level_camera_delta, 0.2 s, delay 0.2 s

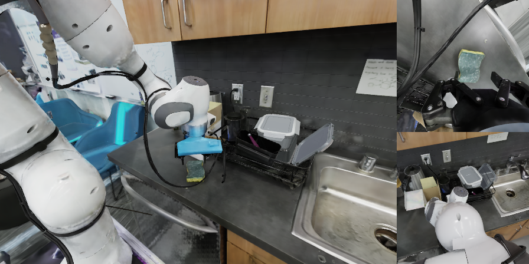R -51 434 585, -10 97 21, -99 -8 -11, 82. Camera 504, -3 45 89, 100 7 0

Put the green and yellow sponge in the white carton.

R504511502504497495499
